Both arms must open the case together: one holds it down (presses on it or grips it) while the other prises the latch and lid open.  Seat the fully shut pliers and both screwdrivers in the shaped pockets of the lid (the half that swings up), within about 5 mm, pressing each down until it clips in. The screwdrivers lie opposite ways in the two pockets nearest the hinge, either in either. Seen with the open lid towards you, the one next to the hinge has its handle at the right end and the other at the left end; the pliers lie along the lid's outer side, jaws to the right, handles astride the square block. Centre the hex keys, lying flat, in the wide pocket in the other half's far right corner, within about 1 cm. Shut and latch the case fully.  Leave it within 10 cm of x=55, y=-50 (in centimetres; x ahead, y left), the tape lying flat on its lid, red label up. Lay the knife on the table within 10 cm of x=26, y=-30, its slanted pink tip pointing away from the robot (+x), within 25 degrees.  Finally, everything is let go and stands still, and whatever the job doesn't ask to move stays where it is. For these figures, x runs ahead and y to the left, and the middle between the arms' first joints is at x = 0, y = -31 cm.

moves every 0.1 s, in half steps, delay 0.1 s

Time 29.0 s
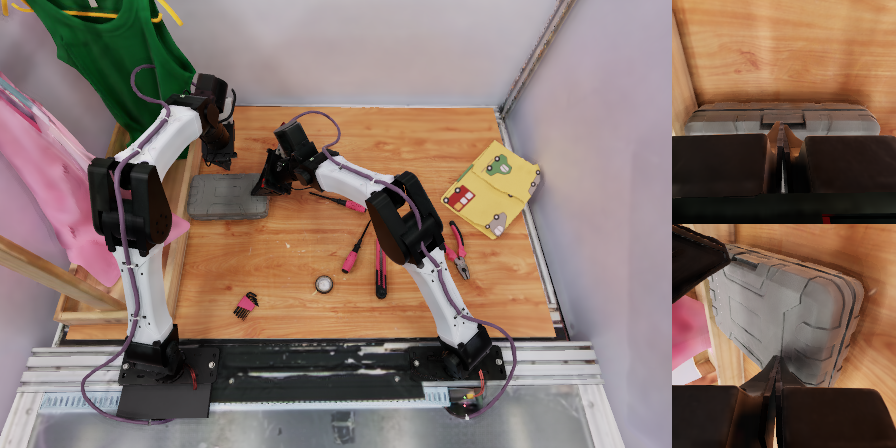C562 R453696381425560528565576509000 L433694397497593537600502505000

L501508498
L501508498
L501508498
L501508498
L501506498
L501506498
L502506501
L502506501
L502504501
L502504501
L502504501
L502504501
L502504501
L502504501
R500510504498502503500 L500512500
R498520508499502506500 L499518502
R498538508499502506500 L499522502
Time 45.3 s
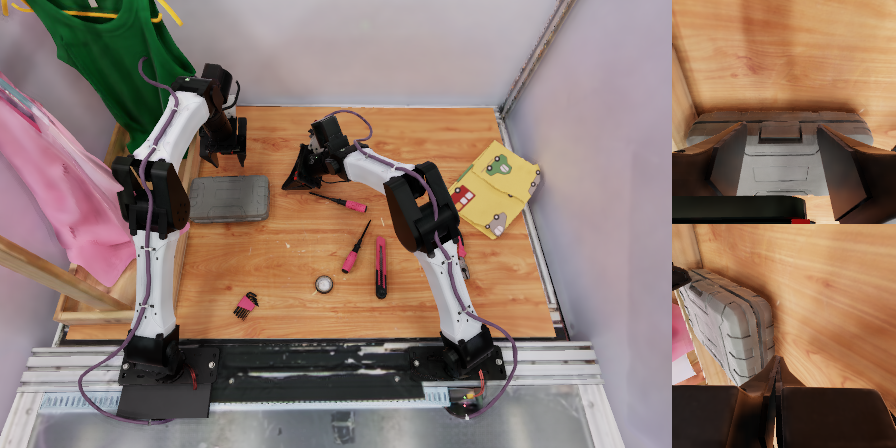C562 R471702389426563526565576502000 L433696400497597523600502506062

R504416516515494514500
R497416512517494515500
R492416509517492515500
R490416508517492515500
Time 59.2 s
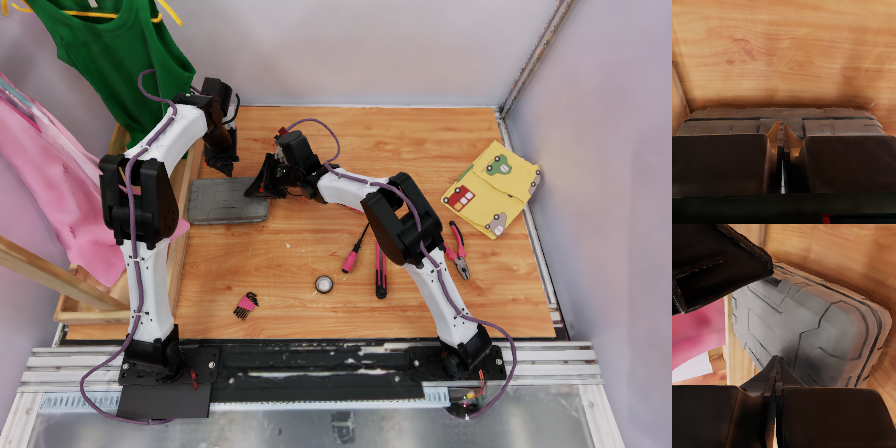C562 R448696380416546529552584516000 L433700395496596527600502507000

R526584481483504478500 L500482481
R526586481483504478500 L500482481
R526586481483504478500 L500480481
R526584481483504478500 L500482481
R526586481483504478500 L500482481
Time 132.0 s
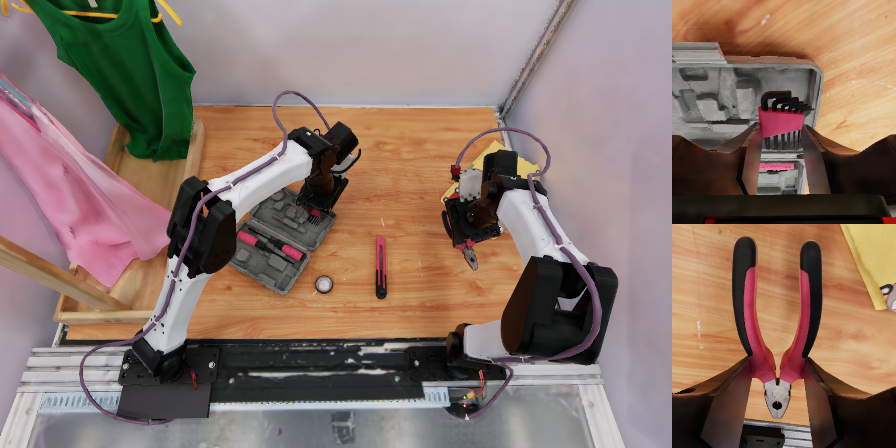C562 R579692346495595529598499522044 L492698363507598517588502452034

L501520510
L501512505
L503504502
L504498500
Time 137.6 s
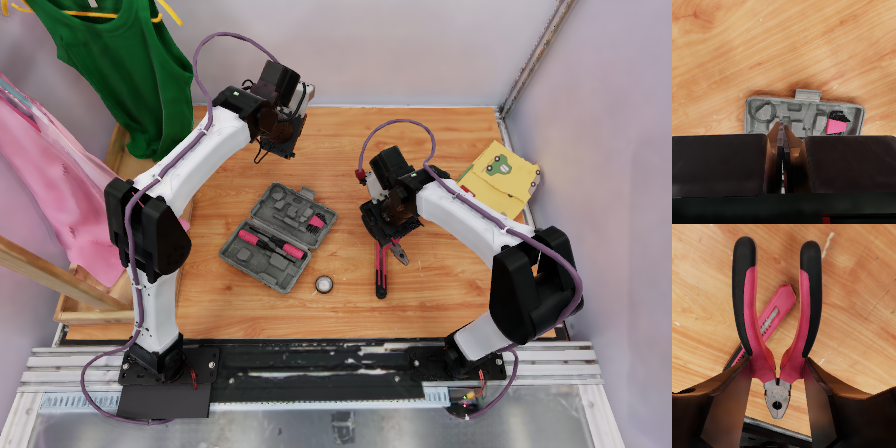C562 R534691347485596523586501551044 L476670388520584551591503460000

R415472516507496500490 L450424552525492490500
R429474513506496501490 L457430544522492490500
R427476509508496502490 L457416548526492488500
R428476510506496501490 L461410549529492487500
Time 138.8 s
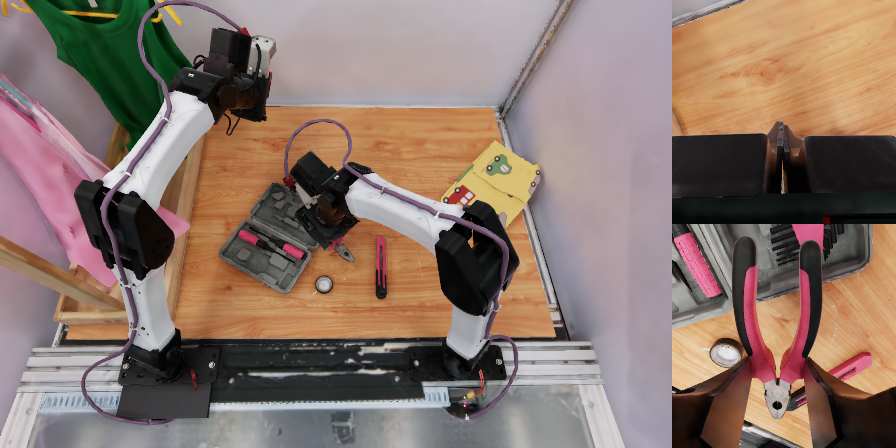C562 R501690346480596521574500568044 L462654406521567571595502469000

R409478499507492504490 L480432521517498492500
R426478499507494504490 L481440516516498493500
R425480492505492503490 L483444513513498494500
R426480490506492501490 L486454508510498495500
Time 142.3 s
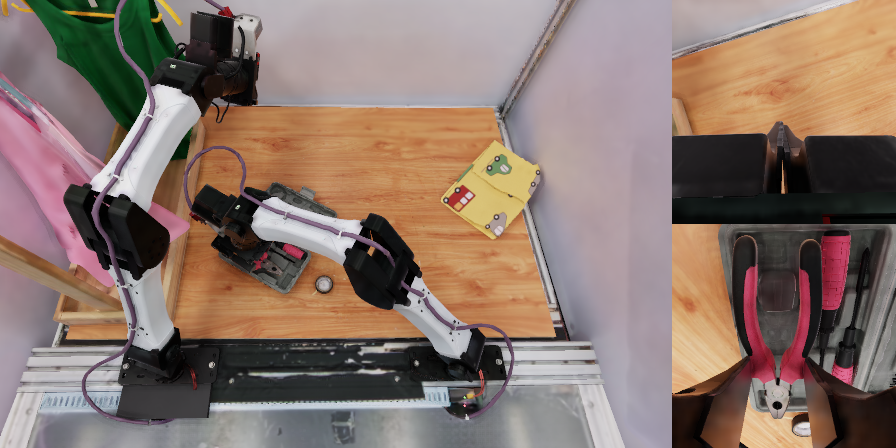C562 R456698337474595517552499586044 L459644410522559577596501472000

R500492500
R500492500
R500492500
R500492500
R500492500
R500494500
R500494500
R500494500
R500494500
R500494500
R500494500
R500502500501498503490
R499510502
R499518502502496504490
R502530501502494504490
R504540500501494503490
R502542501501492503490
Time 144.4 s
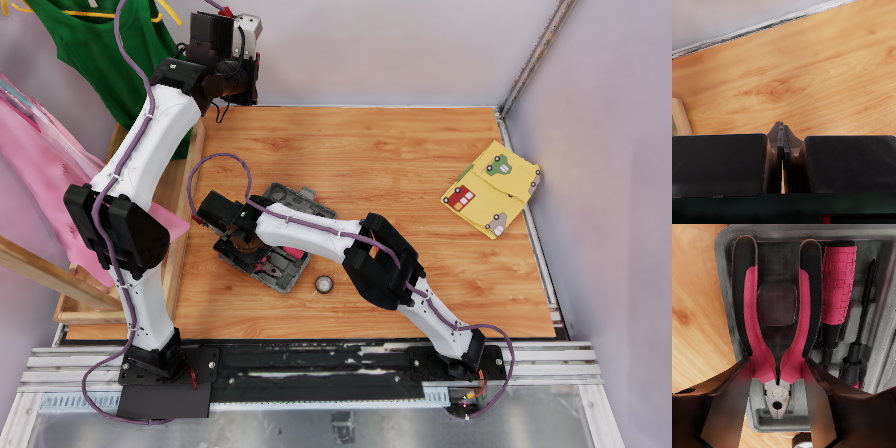C562 R455702337470593519551499586044 L459644410522559577596501472000

R507526500499494497490
R509530496499494497490
R512532496498494496490
R516536493497494493490
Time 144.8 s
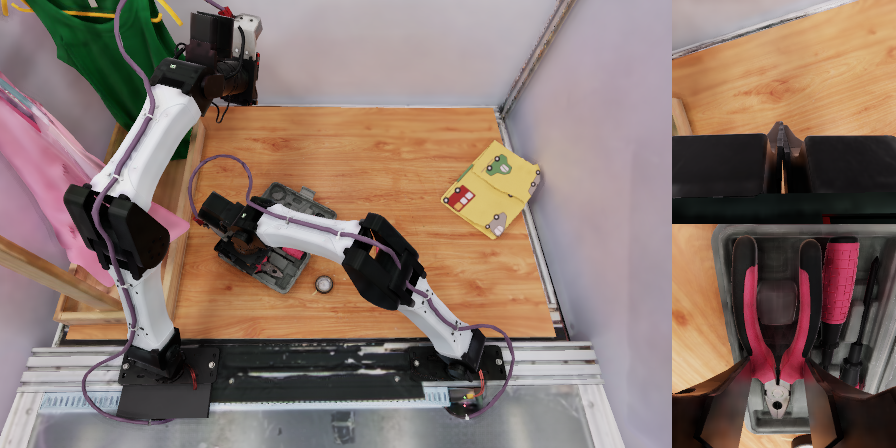C562 R456703337470593520551498586044 L459644410522559577596501472000

R519538493495494492490
R519538493495496492490
R517538492495496492490
R517536492495496492490
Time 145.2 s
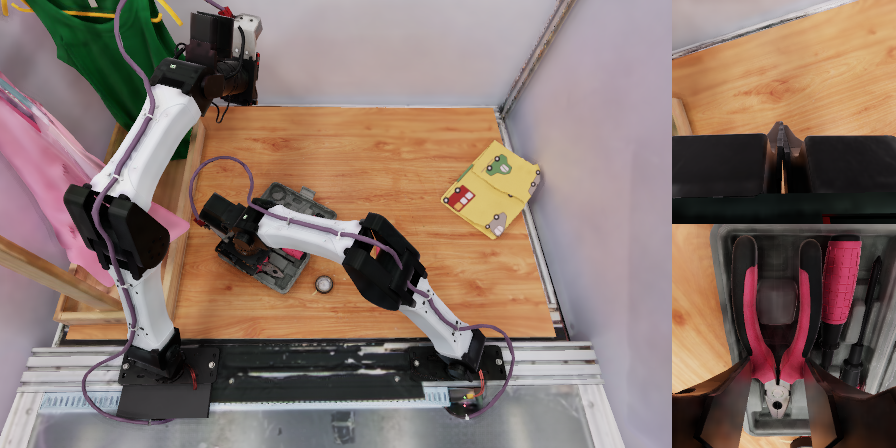C562 R456703337469593520550498586044 L459644410522559577596501472000

R517536492495496492490
R517536492495496492490
R517534492495496492490
R517534492495496492490
R516532493494498491490
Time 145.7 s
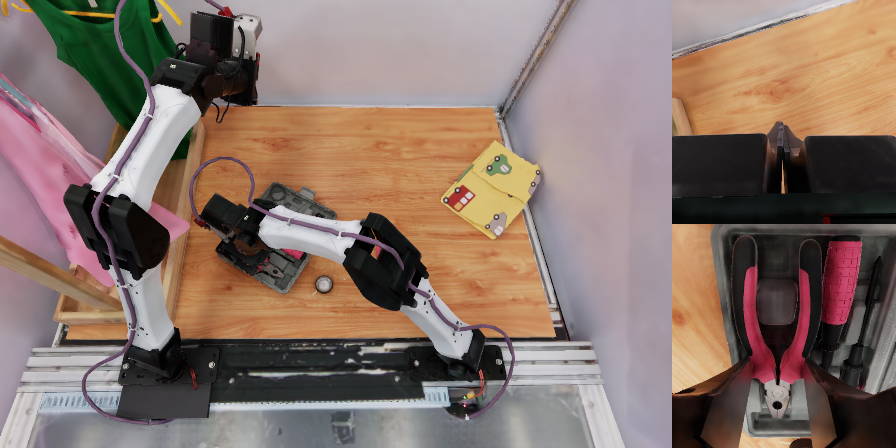C562 R456704337468593520550498587044 L459644410522559577596501472000

R516532493495498490490
R516530493495500490490
R515528490495500490490
R516528493495500490490
R514526492496500491490
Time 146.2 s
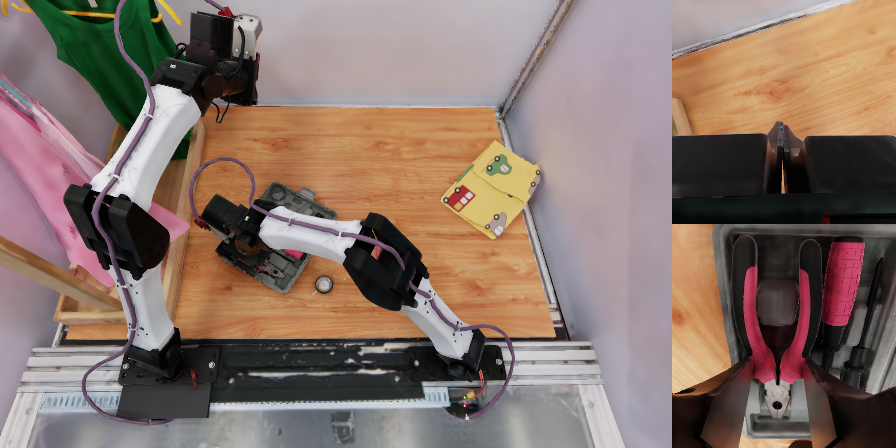C562 R456704337468593520549498587044 L459644410522559577596501472000

R514524492495500492490
R513516494497500493490
R515518495495500492490
R509512496499502495514
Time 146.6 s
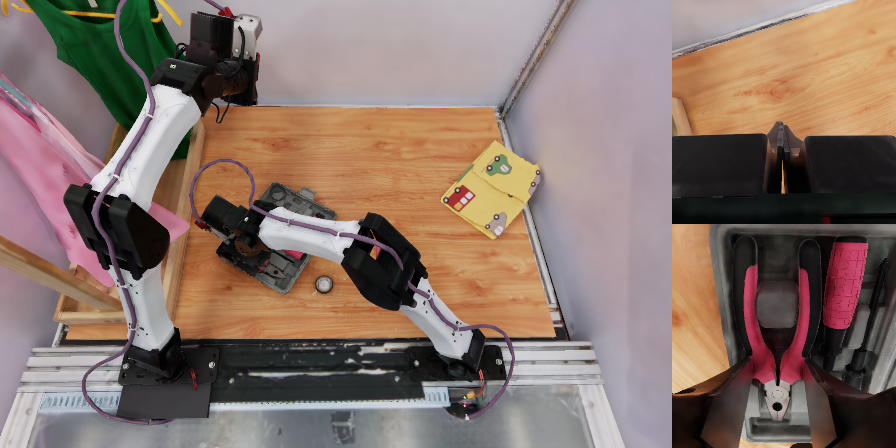C562 R456705337468593520549498587044 L459645410522559577596501472000

R503508499501502498506
R503508499501502498505
R504506500
R498488503
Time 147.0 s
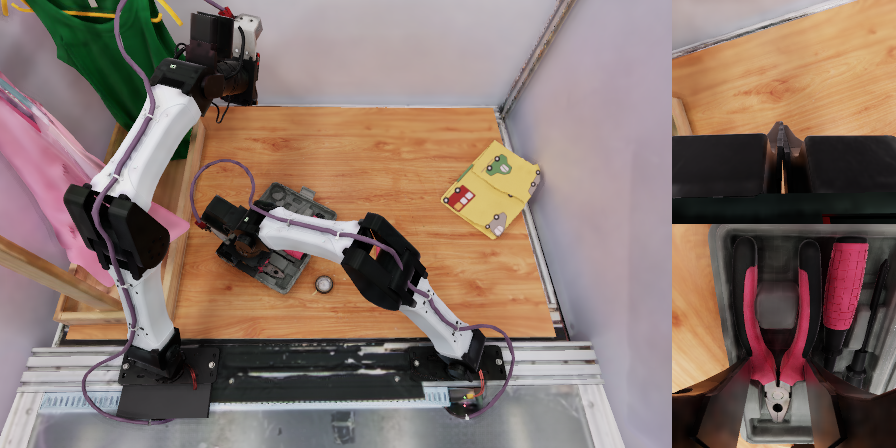C562 R456705337468593519549498587047 L459645410522559577596501472000

R492470505
R489454507
R484438511
R484422511
R480406514505502508500
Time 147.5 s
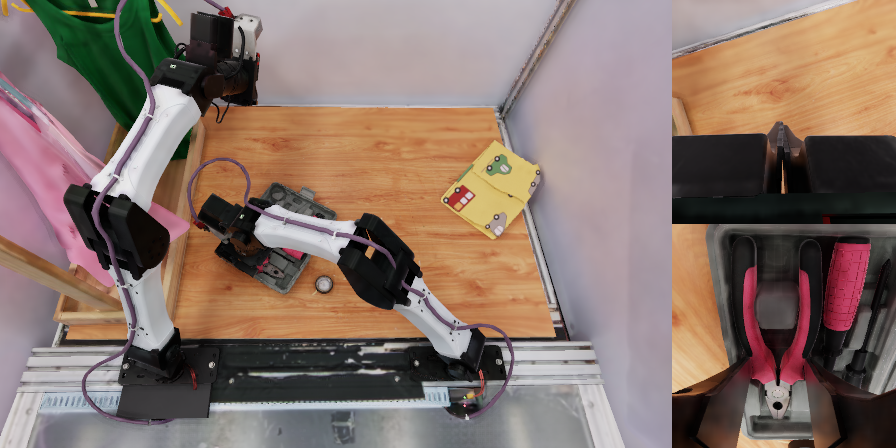C562 R456705337473595517549498587047 L459645410522559577596501472000

R477414514506502509474
R479434511506502509474
R485456510505502508480
R488468509505502508500
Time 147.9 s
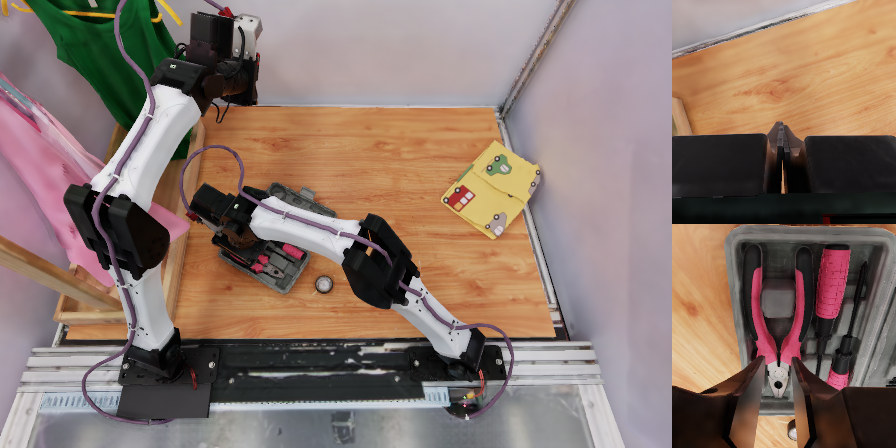C562 R455697338472594517549498587024 L459645410522559577596501472000

R483464513505502510500
R480462514507502511500
R478462513507502511500
R482468510507502511500
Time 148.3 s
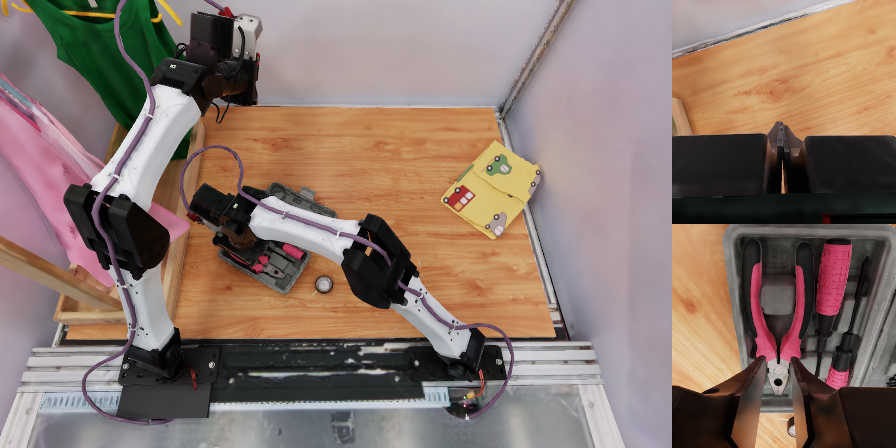C562 R455697337473595517549498587023 L459645410522559577596501472000

R490478508505502508500
R497502505504502505500
R498518503
R499534502
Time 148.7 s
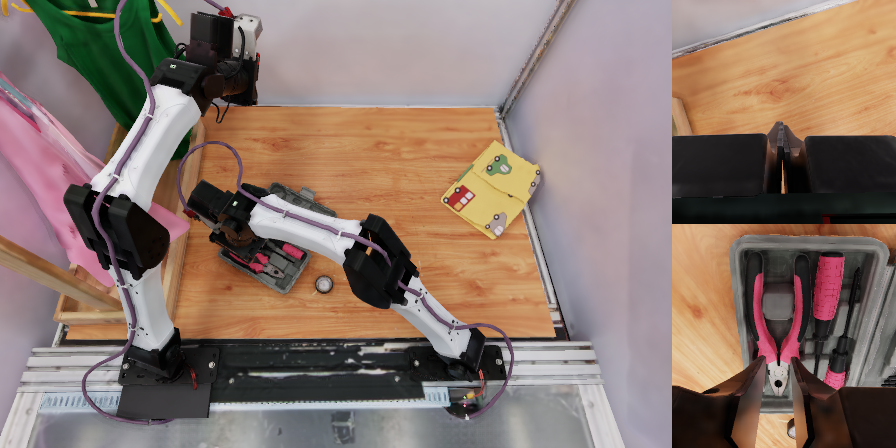C562 R454695338471594518549498587023 L459645410522559577596501472000

R505546499
R509540496500502500500
R514538492498500496500
R521546489495500490500
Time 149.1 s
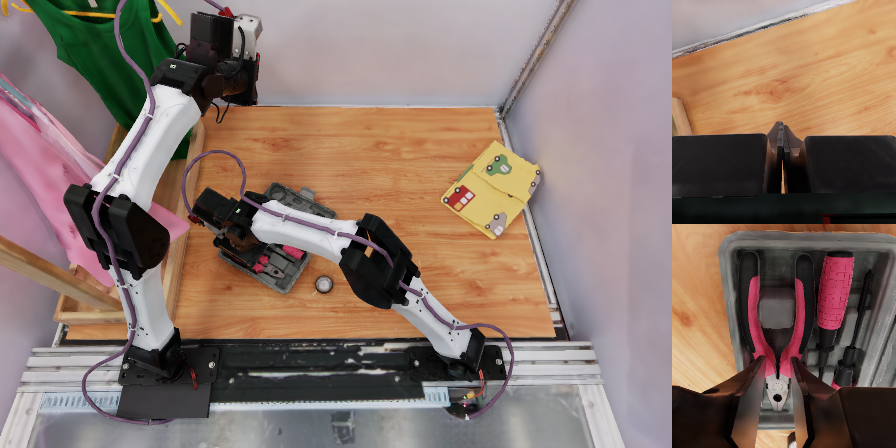C562 R454701338471594519549498587023 L459645410522559577596501472000

R524554487494500487500
R528560484492500483500
R530560485492500483500
R533566485492500483500
R535570481491500480500
R539576479489500479500
R541580478488500477500
R544586478487500476500
R545588476487500476500
R545586476487500476500
R545586476487500476500
R545586476487500476500
R545586476487500476500
R545586476487500476500
R545586476487500476500
R543586475487500476500
R543586475487500476500
R543588475487500476500
R545586476487500476500
R535562481491500480500
R523538488494502487500
R513514494498502492500
R504492500501502498500
R504454500
R504416500
R510402492506502506505
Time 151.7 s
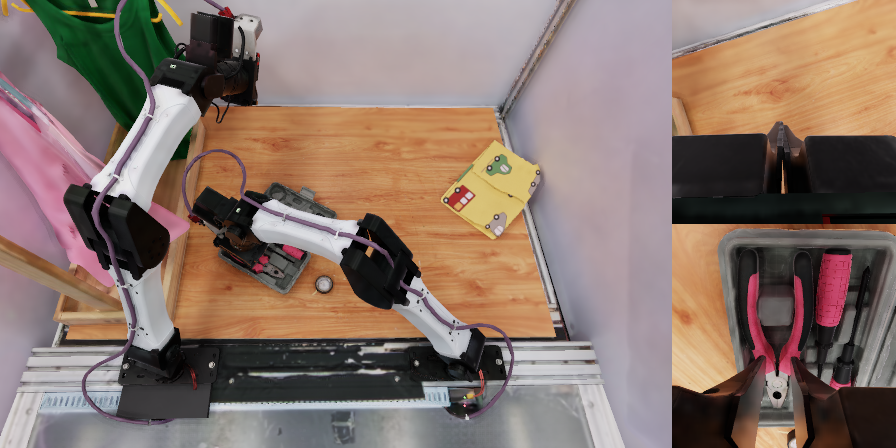C562 R454698338471594519549497587023 L459645410522559577596501472000

R521416480507502511505
R551468458510502518505
R551490447517500534500
R536496445525500551500
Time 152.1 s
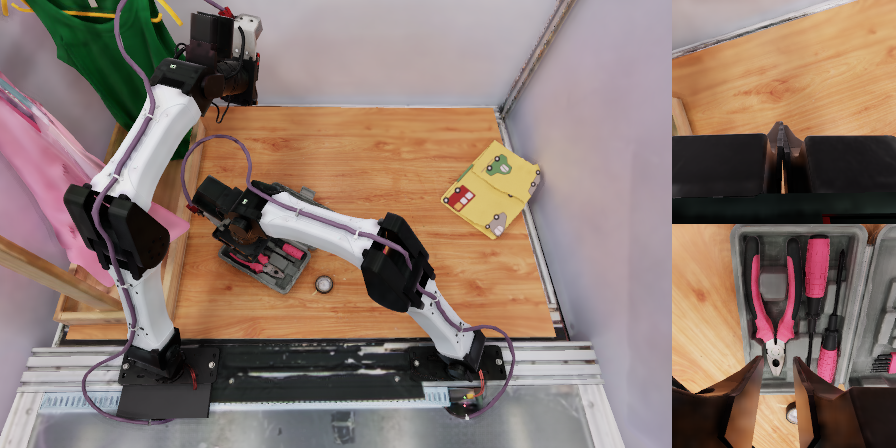C562 R460689336468592522550497586028 L459645410522559577596501472000

R509490454533500565500
R487486467534500567500
R481486477532502564500
R479484485527502556500
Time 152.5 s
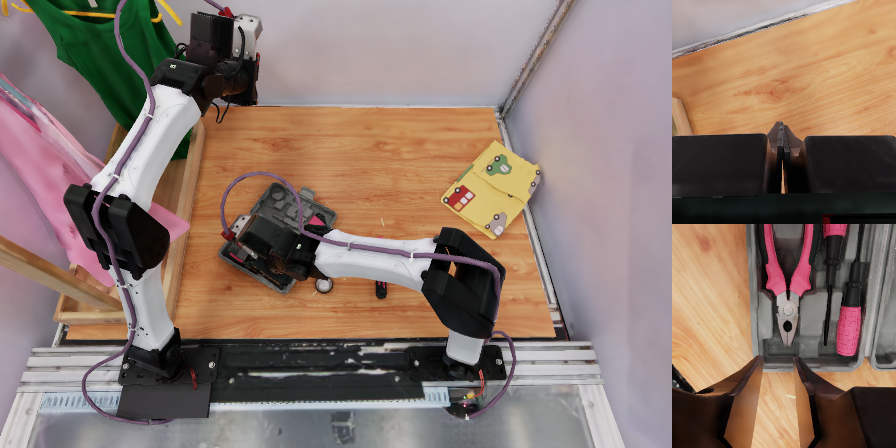C562 R470692326451582531550497587028 L459645410522559577596501472000

R475480494521502543500
R480480495517502538500
R485482493515502533500
R497490486513502529500
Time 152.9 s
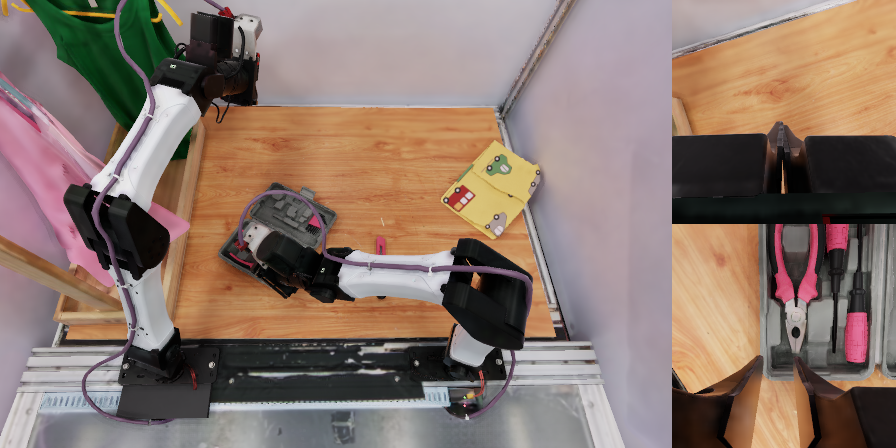C562 R469692324438569537550498586028 L459645410522559577596501472000

R501490482512500526500
R499488483512500526500
R499488486510500525500
R502490485512500523500
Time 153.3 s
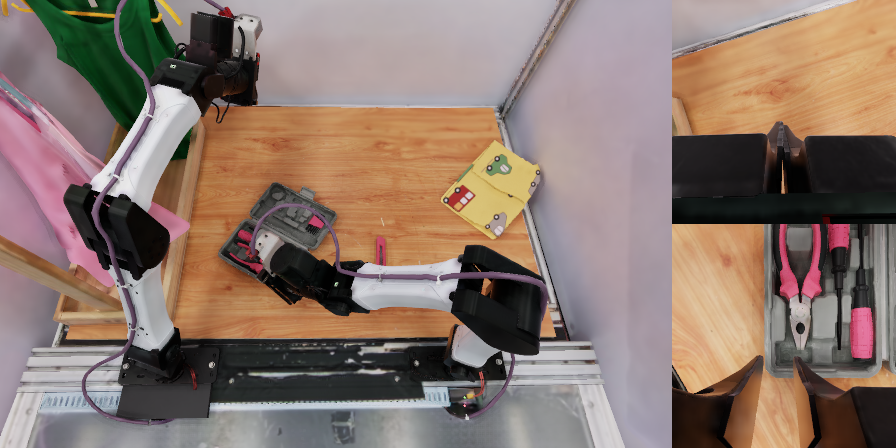C562 R471693321433562540551499586028 L459645410522559577596501472000

R499490490507500519500
R498488492507500516500
R493486496504500512500
R496488495504500509500
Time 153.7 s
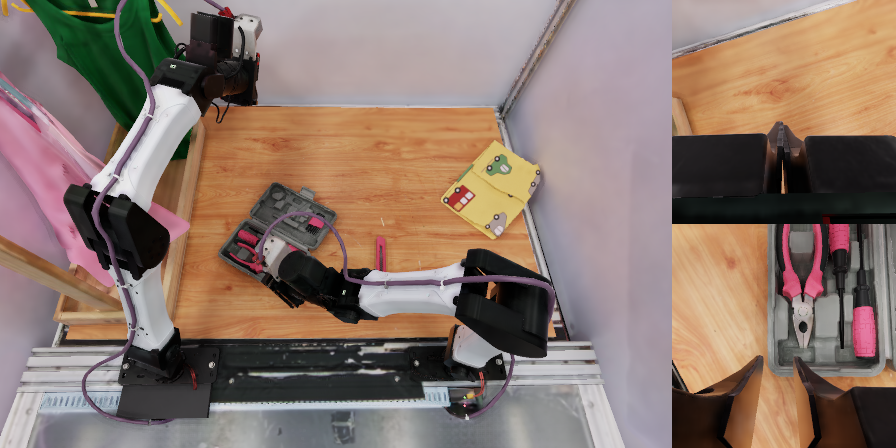C562 R471692321429557542551499586028 L459645410522559577596501472000

R500494493502500508500
R502496492501500505500
R501496494
R500496496
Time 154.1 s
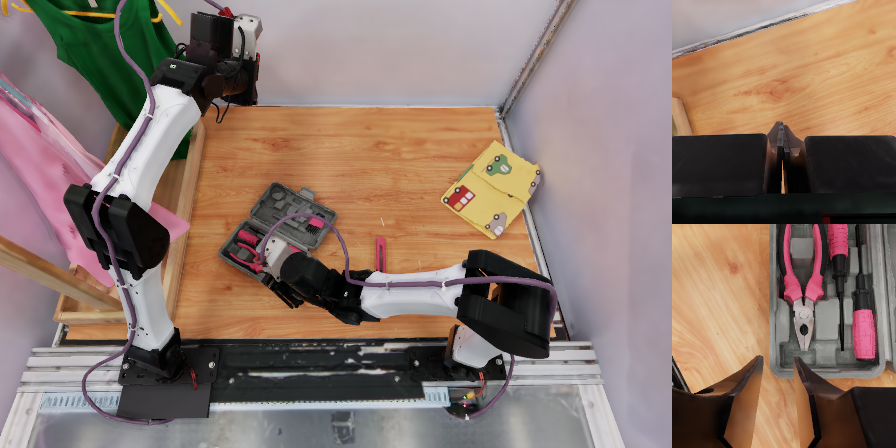C562 R471692320428555543551500586028 L459645410522559577596501472000

hold
hold
R503504499
hold
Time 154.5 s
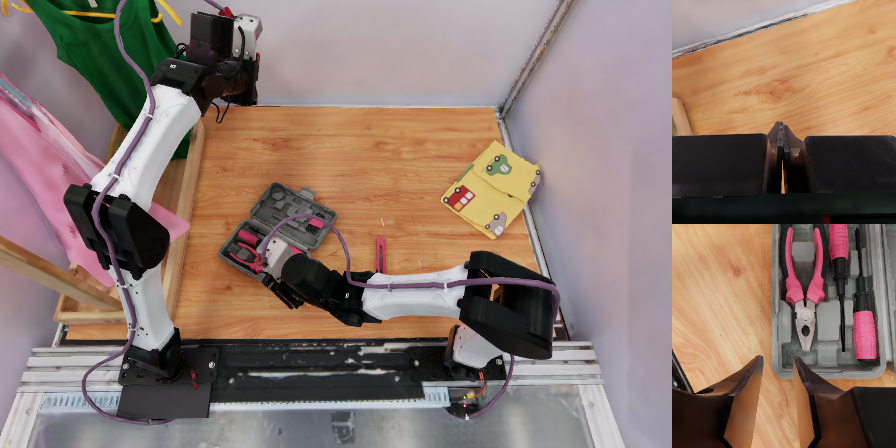C562 R471691320427553543551500586028 L459645410522559577596501472000

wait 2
R497514501 L511518478493504503500
R492526502 L523538458487506506500
R489534503 L529552440481508507500
R486546503 L538546430481510507500
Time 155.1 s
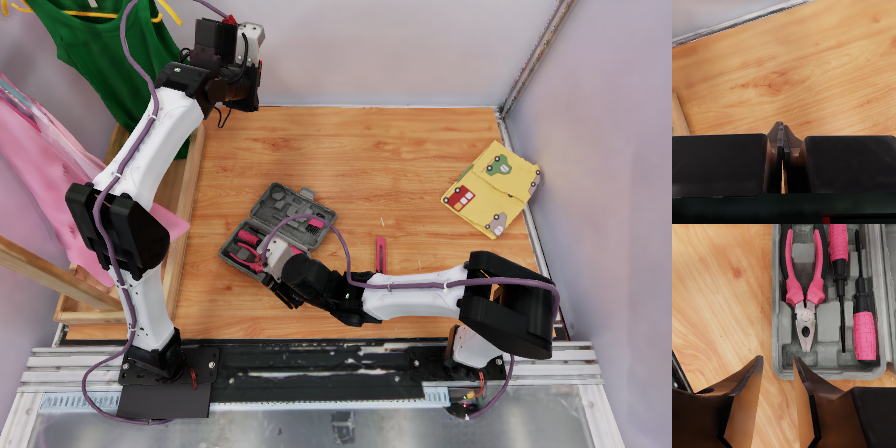C562 R471691320427553543551500586028 L459648409522562575596501471000

R487554502 L537530424482510506500
R486552503 L531526423482508506500
R489546503 L526530422481506505500
R492540502 L525540420480506506500
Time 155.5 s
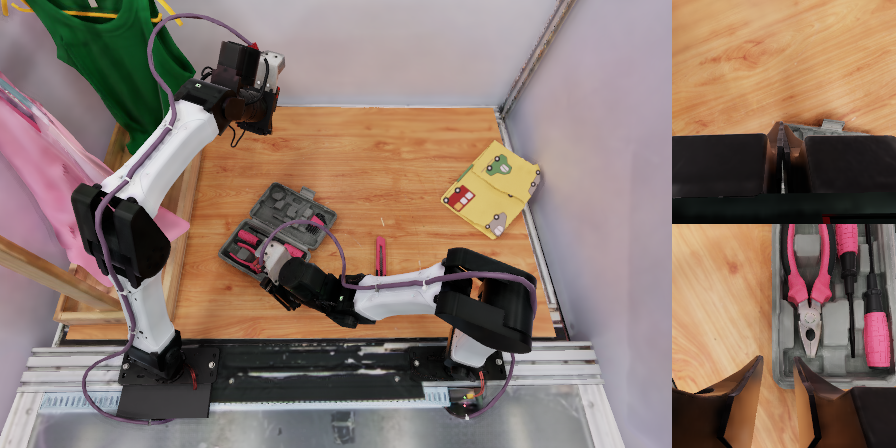C562 R469697320427553543551500586028 L467659398524572565593501464000

R496536500 L527544421477506507500
R497534501 L527546421476506509500
R497536501 L527544421476506509500
R498538499 L525546420476506509500
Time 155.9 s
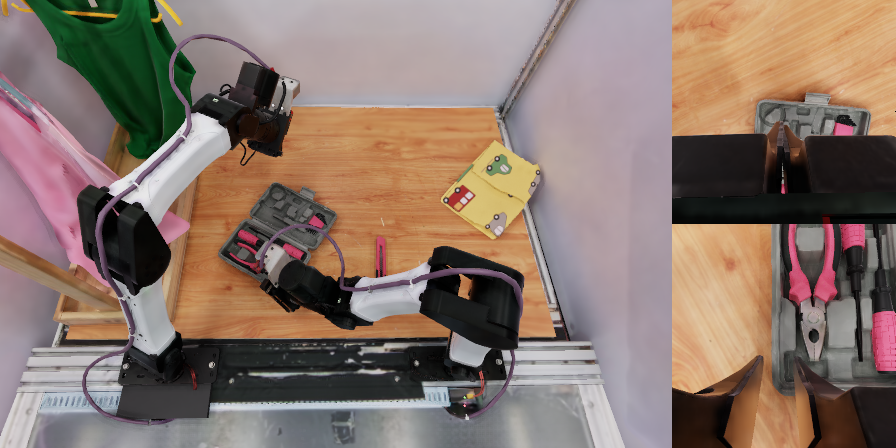C562 R468700321427553543551500586028 L472668388525579556592500460000

R500534500 L525548417476506509500
R500526500 L524546418476506509500
R501522498 L523544420476506509500
R501520498 L523544420476506509500
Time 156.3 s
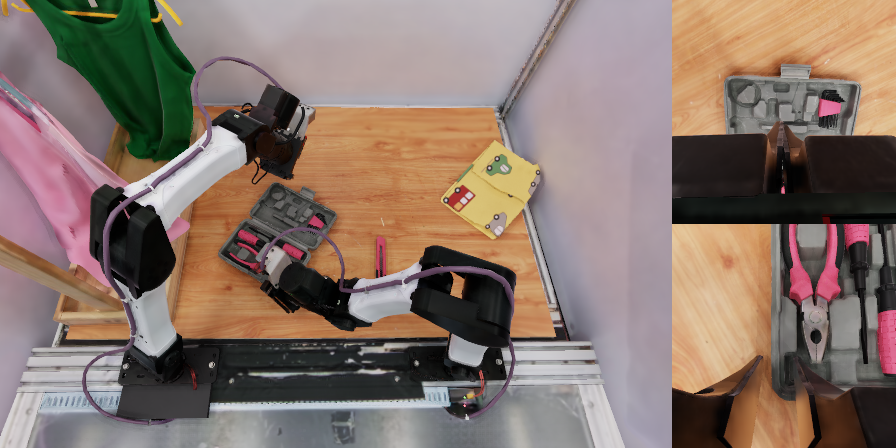C562 R468702321426552543551500586028 L477676378524585546590499456000

R504522498 L524550418474506508500
R504522498 L523556416473506509500
R504520498498498496472 L523562416470506510500
R504518498499498495472 L524566418469506512500
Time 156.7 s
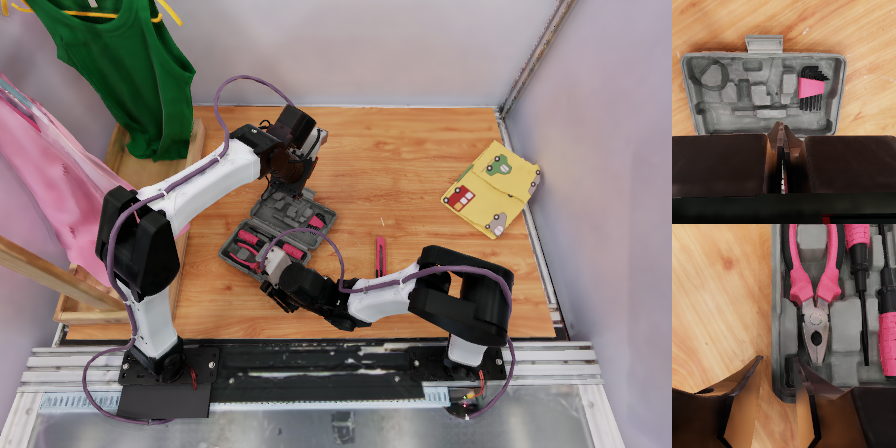C562 R468702321426551544551500586023 L482684367522590537588498452000

R507516497499498495482 L523572420467508513500
R508516495497498493488 L515586432470506510500
R508516495497498493488 L506590440475504510500
R508516495497498493488 L498570457481500507500
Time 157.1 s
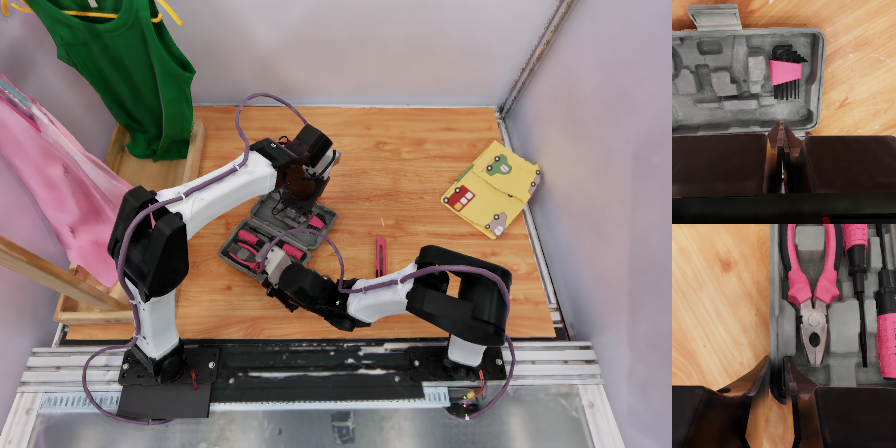C562 R467703321426551544551500586013 L487690359521594529586496449000

R508516495497498493490 L502556478491498504500
R508516495499498495490 L505546491
R508516495499498495490 L505546491
R508516495499498495490 L503546490
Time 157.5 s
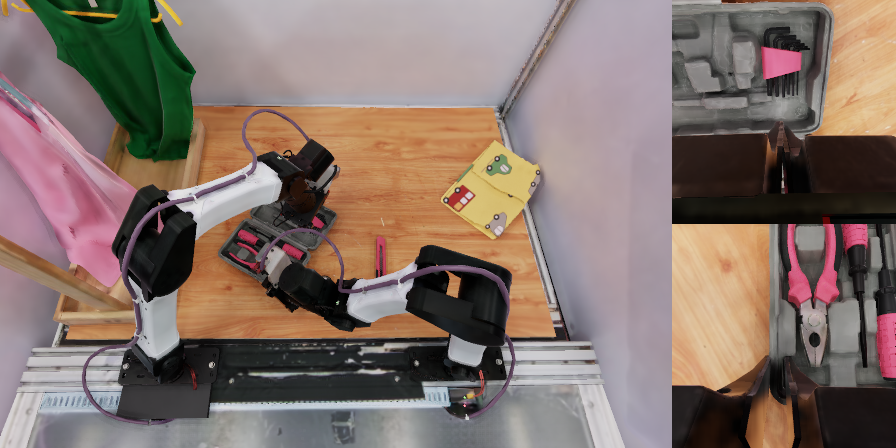C562 R467703321426551544551500586013 L486699355518595524586496449000

R508516495497498493490 L502538492495500501500
R509516496497498493490 L501536491495502501500
R508516495497498493490 L501536491495502501500
R509516496497498493490 L500532488493502503500
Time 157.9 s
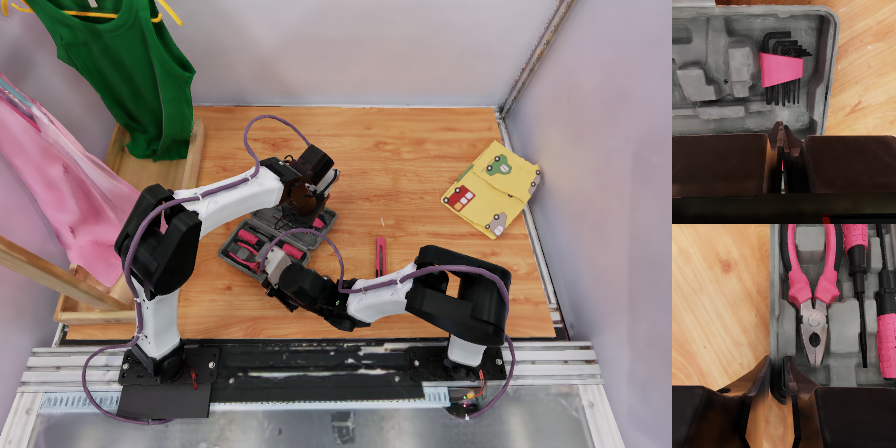C562 R467703321426551544551500586013 L486702355519595524586496449000

R509516496497498493490 L500534488493502503500
R508516495497498493490 L498536487492502502500
R508516495497498493490 L498532487492502502500
R509516496497498493490 L497528486491502504500
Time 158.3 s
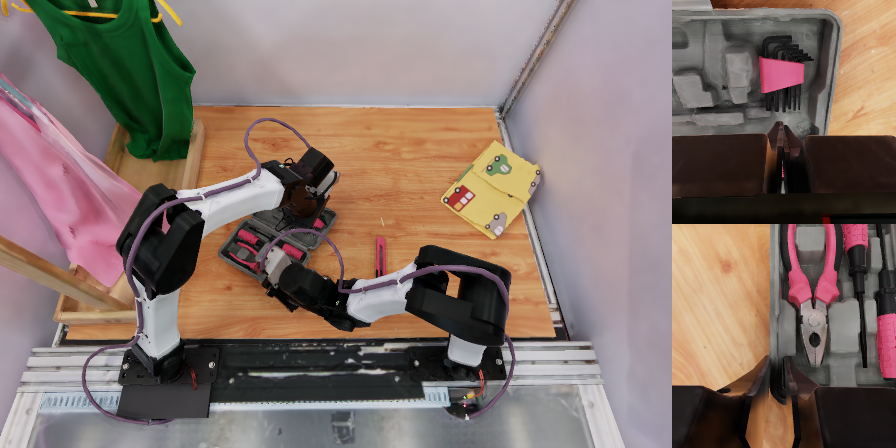C562 R467703321426551544551500586013 L486704355519595525586496449000

R508516495497498493490 L498524487492502505500
R509516494497498493490 L497520489493500503500
R509516496497498493490 L497518489493500503500
R509516496497498493490 L497518489493502503500
